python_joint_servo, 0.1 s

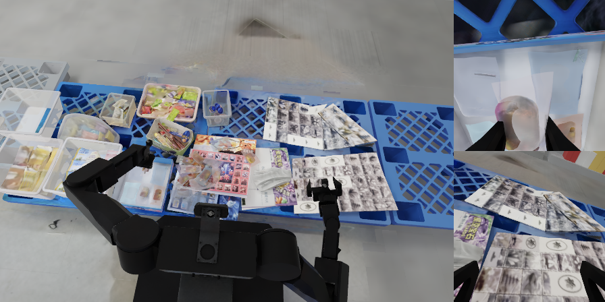R joints 19 38 -21 -100 -25 15 19, 378 -469 220, 94 -2 -33, 8 -95 30, 99. L joints 57 -52 -89 74 86 15 -59, 443 378 88, 0 -1 -100, -14 -99 1, 35. Camera -95 -41 1348, 46 1 -89, 7 -100 2
right.servo_j([0.326, 0.666, -0.375, -1.752, -0.428, 0.269, 0.327])
right.gripper.move(0.099)
left.servo_j([0.999, -0.913, -1.558, 1.288, 1.502, 0.254, -1.028])
left.gripper.move(0.035)

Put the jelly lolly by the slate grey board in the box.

left.servo_j([0.940, -0.854, -1.568, 1.140, 1.503, 0.201, -0.973])
left.gripper.move(0.029)
